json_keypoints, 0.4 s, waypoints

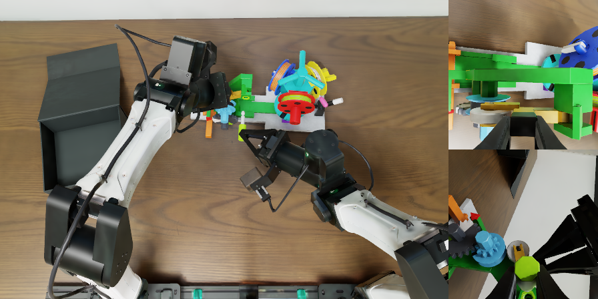R 330 6 175, 54 80 -27, 3 30 95, 14. L 428 52 183, 44 -47 -77, -5 -87 50, 16. Camera 42 40 915, 33 2 -94, 0 -100 -2
{"right": {"points": [264.9, -89.0, 207.0, 329.6, 1.3, 158.4, 330.7, 11.6, 191.3]}, "left": {"points": [376.1, 107.9, 275.5, 427.5, 36.2, 192.2, 429.5, 67.6, 174.3]}}

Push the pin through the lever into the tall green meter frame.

{"right": {"points": [264.8, -89.0, 206.9, 329.8, 3.4, 165.1, 330.5, 9.4, 184.5]}, "left": {"points": [375.8, 105.0, 275.8, 427.8, 39.6, 189.1, 429.0, 56.9, 179.1]}}
